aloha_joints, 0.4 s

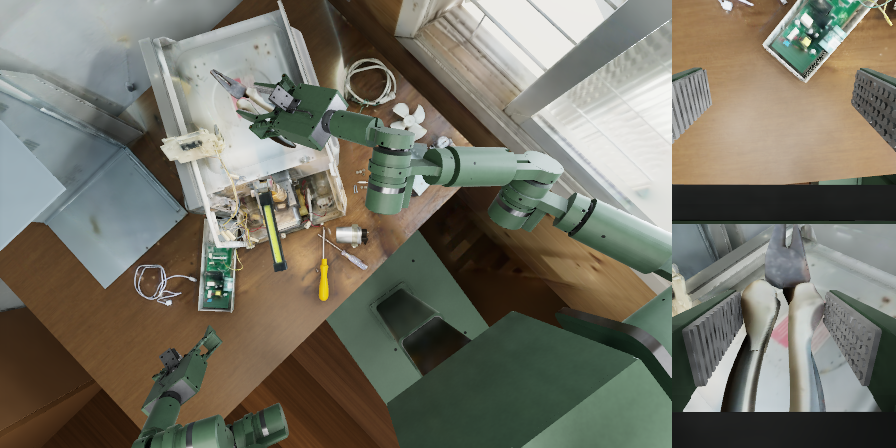R joints 164 -112 37 49 19 -63 -142, 708 26 392, 73 37 -58, 41 -91 -5, 54. L joints -109 -85 108 -138 -6 140 -24, 388 449 240, 27 2 -96, 4 -100 -1, 85. Camera 385 54 1083, 4 -3 -100, -58 -82 0
[-1.896, -1.491, 1.886, -2.417, -0.106, 2.440, -0.424, 1.00, 2.862, -1.960, 0.646, 0.864, 0.329, -1.100, -2.470, 0.64]

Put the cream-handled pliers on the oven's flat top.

[-1.896, -1.491, 1.886, -2.417, -0.106, 2.440, -0.424, 1.00, 2.865, -2.058, 0.723, 0.692, 0.281, -1.000, -2.615, 0.16]
